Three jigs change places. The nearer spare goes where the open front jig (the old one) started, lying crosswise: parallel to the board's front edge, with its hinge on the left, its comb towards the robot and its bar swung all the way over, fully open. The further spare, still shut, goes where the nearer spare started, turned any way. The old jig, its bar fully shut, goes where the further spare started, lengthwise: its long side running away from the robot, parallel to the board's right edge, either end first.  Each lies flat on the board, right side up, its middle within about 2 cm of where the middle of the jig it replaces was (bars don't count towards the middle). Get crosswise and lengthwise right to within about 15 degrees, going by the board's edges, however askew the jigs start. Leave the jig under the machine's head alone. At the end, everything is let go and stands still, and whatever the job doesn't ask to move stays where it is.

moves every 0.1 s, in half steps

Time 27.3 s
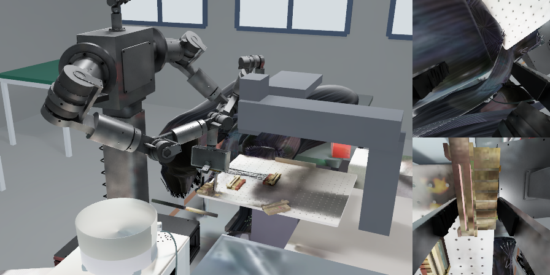C520 R505720699493599486410500544059e452655655 L569680816500600500411500455096e537667851

R500504500500500500522
R500500500500500500508
hold
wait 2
R500466500
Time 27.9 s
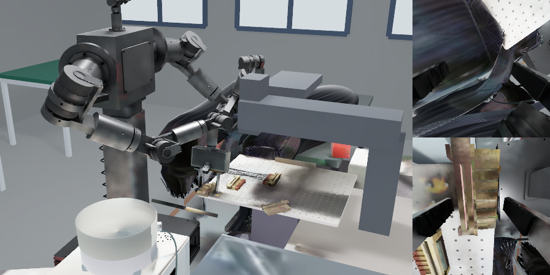C520 R505719699493599486410500544074e452655655 L569680816500600500411500455096e537667851

R500434500
R502458501
R502492501
hold
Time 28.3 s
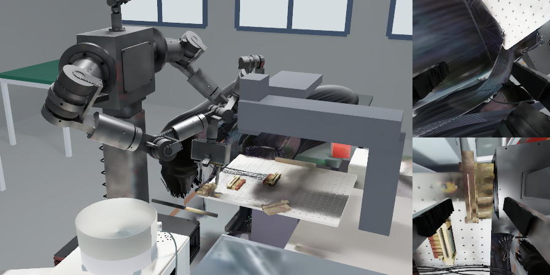C520 R505712699493599486410500544074e453654655 L569680816500600500411500455096e537667851

hold
R504500500500498500500e503500499
R517500498505492496500e506502488
R535498493509484491500e513510471
R549498487513476489500e519512456
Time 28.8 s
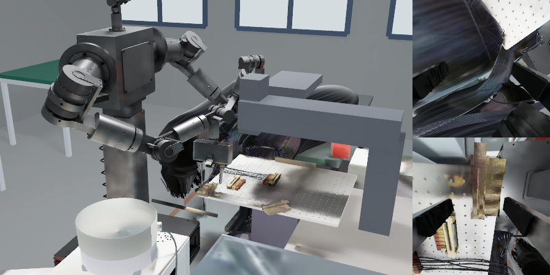C520 R510712699499600491406502535074e455655651 L569680816500600500411500455096e537667851

R558494485516468486500e523514442
R559490481517462484500e525516430
R561486478516456481500e526516419
R555484477516450479500e527514410
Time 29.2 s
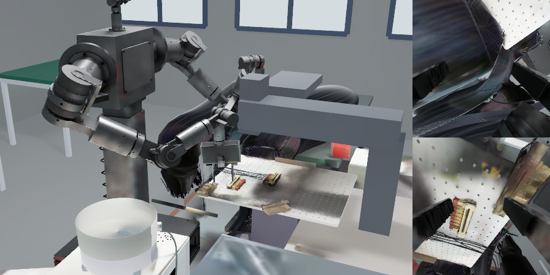C520 R521710696510599505401510509074e460658638 L569680816500600500411500455096e537667851

R543484477515446476500e522514401
R525484477514444478500e518512397
R508486477511440479500e514508395
R490488477510440480500e509504392
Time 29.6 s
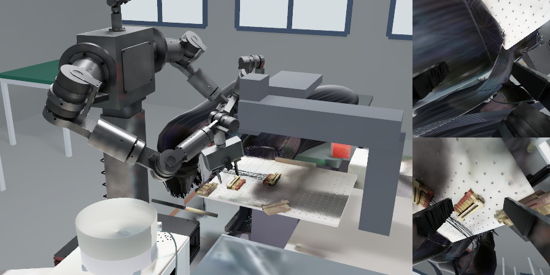C520 R527706693521595524410528467074e464660615 L569680816500600500411500455096e537667851

R472494476509442482500e504500394
R457496475510442485500e496498394
R444500473508446489500e492496403
R439502475509454491500e488494410
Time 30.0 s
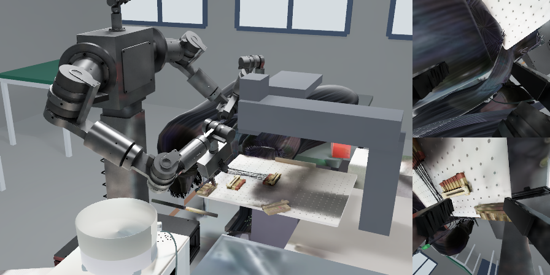C520 R515704689516589543440543432074e464660591 L569680816500600500411500455096e537667851

R436504476510458494500e486494418
R440502478507466495500e486494432
R448502479506474497500e486494445
R461502484505480498500e489494460
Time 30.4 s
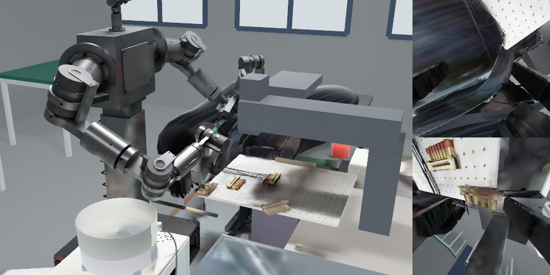C520 R504704685508586550458549423074e461659579 L569680816500600500411500455096e537667851

R478502491503490499500e493496478
R493500496e497500492
hold
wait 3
R501510498506502492495
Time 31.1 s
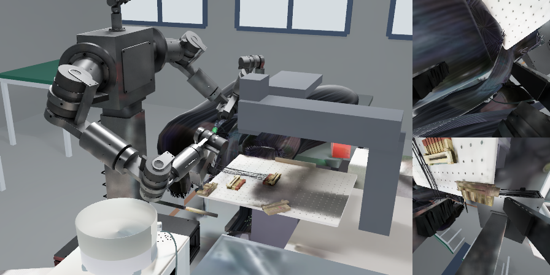C520 R501705684507585553463551423073e458659575 L569680816500600500411500455096e537667851

R499520497515504485495
R497524494517504484494e419562478
R495524493517504484495e412566488
R495530497511504492500
